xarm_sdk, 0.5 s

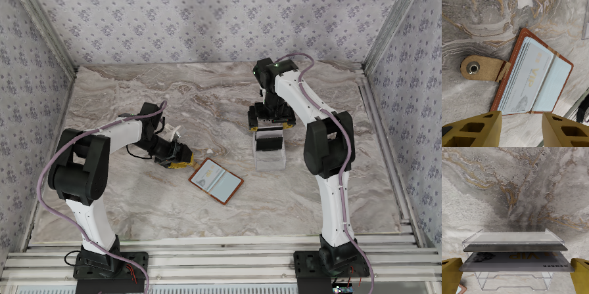R 405 -159 97, -1 -2 -100, 6 -100 2, 85. L 297 104 59, -12 -69 -71, -9 -71 70, 29. Camera -166 -7 970, 50 0 -87, 0 -100 -1
right.set_servo_cartesian([405.4, -159.3, 97.3, 178.9, 0.9, 3.4])
right.set_gripper_position(772)
left.set_servo_cartesian([296.9, 104.0, 58.6, 135.5, 1.2, -8.6])
left.set_gripper_position(263)

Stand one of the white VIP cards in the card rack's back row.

right.set_servo_cartesian([405.4, -156.8, 88.8, 179.1, 0.1, 3.7])
right.set_gripper_position(742)
left.set_servo_cartesian([296.9, 103.9, 58.7, 135.4, 1.2, -8.6])
left.set_gripper_position(253)
